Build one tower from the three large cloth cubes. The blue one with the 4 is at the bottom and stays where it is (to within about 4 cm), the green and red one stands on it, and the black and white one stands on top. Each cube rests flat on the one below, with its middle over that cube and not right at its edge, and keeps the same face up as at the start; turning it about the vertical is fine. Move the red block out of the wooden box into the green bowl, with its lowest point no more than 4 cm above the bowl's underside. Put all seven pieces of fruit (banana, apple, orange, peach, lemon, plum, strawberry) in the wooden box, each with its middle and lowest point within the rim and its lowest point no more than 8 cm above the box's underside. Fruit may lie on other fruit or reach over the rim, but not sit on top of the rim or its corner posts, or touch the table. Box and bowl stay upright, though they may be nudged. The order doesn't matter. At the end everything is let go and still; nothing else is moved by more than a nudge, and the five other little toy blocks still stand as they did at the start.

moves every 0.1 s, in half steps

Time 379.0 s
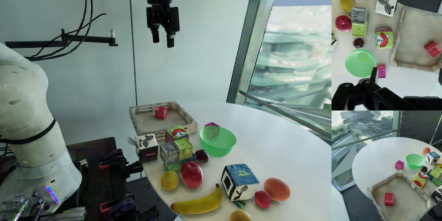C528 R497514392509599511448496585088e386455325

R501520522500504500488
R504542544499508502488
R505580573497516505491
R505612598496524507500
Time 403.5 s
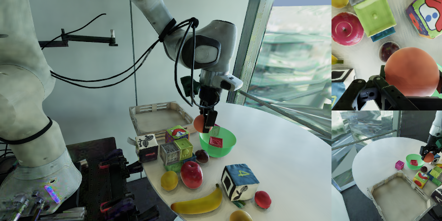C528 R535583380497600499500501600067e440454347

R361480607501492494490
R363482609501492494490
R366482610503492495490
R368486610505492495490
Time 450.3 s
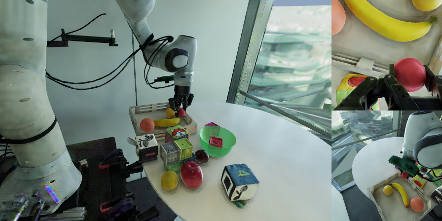C528 R520598424499600501582500557043e447461363

R519604520
R523578517
R521554511
R520542506
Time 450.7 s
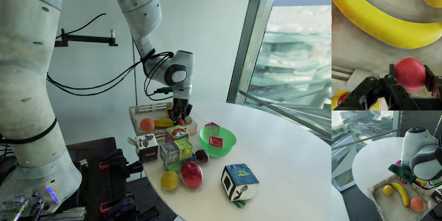C528 R520610424499600501583500556043e453466368

R518528508
R517518510
R515512513
R516508515
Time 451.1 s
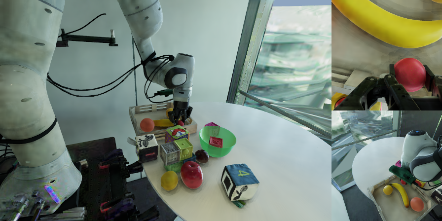C528 R520612423499600501583500556043e454467368

R516506515
R515506513
R513506511
R510506508
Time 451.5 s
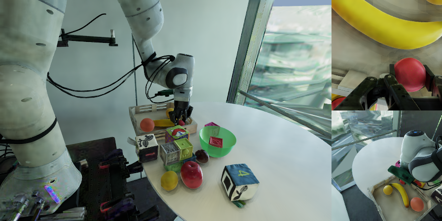C528 R521613424500600500582499557043e455468369

R505504505
hold
hold
R497496497
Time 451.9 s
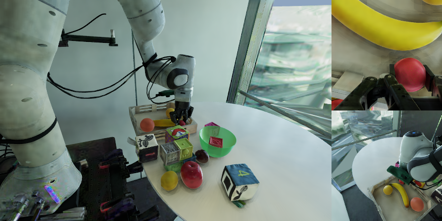C528 R522614425501600500582499557043e456469370

R497496497
R497496497
R497496497
R495496497
R495496497
R497496497
R497496497
R498496499
R498494499
R498496499500500500516
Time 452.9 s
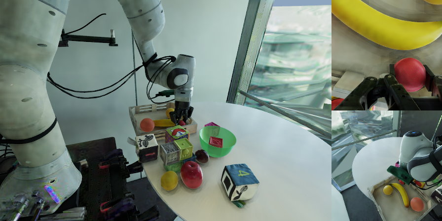C528 R522614425500600500582500557043e456469370

R498496499500500500516
R498498499500500500516
R498500499500500500510
hold
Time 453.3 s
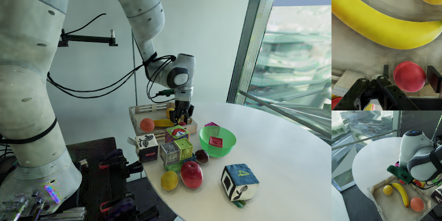C528 R522613425500600500582500557059e456469370

hold
hold
hold
hold
hold
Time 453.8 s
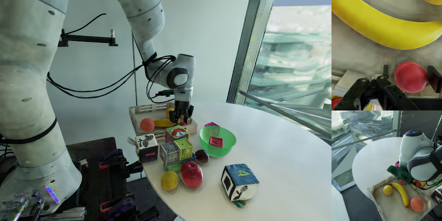C528 R522613425500600500582500557060e455468369

hold
R497476497
R494452491
R496412476500500502500
R497378464499500504500
R506366431498500511500
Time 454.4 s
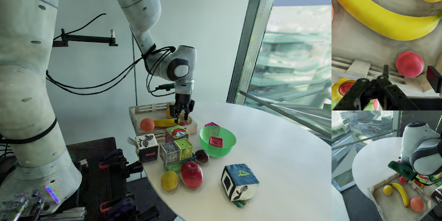C528 R522602422500600498582501557060e450464365

R512368403500498516500
R521396372502498524529
R527424354503496530528
R534456348502496534525
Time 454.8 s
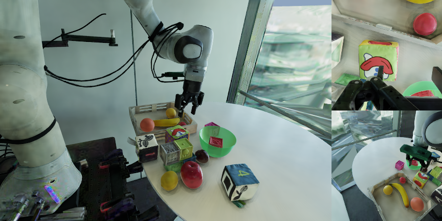C528 R525586401489599494582512556077e444457355

R540474351503494536515
R547490353503494536506
R552500354503492536500
R544524358502492534500
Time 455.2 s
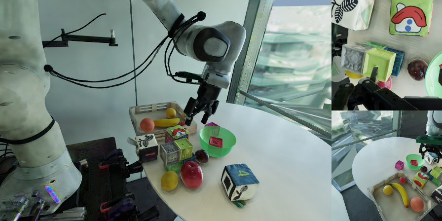C528 R529581375473596491578527556088e447458350

R535544360502492534500
R524570375503492530500
R518584387502492526500
R511580417500492518500
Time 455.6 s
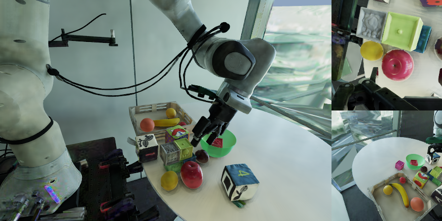C528 R530589354460591491573538556088e456462348

R505568445501492514500
R509544475502492508500
R517524492503492503500
R522512499504492501500
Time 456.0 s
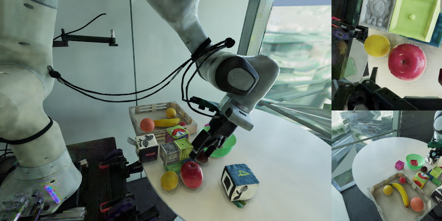C528 R528595349456589490571542557088e460465348

R523508501504492499500
R523508501504494499500
R520510499504494499500
R516510500
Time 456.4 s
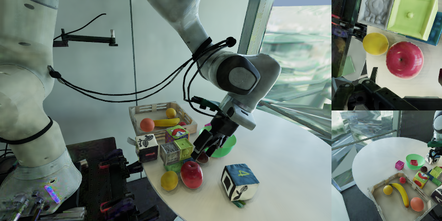C528 R530595349456589490570541559088e461465348

R512510499
R508510500
R504506501
hold
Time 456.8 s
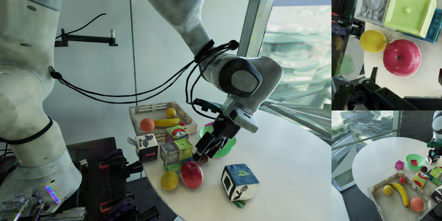C528 R531596349456589490569541560088e462466348

hold
hold
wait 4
R490520494
R483542488
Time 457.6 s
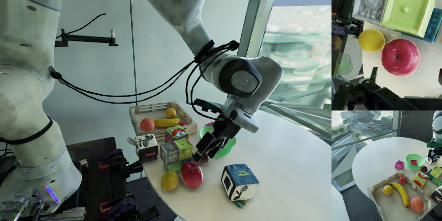C528 R531597349457590490569540560088e463466348

R469566483
R458582479
R457580484
R462568486
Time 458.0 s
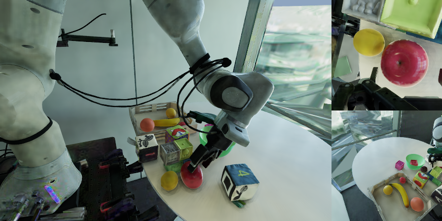C528 R527607347457590490570540559088e465468348

R471552490
R478540493
R479522499
R478510503
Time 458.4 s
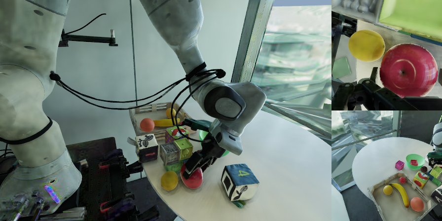C528 R524613346457589490569541559088e466469348

R481504505
R485500506
R488498503500500500460
R490498502500500500460
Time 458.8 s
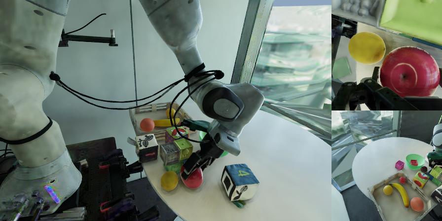C528 R523613346456589490569541560080e466469348

R490498502500500500460
R490498502500500500460
R490500502500500500460
R490500502500500500460
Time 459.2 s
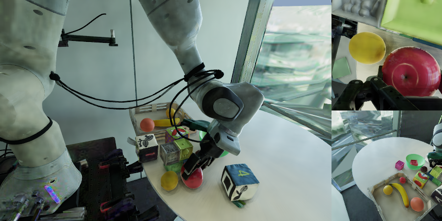C528 R523613346457589490569540560072e466469348

R490500502500500502460
R492500502
R496500501
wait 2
R508476500
R516452498
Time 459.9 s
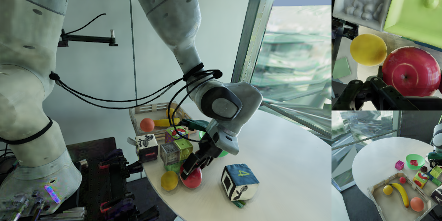C528 R522613347456589490569541560072e465468348

R538406505
R561366512501500498490
R575336531505498495490
R578324549506496492490
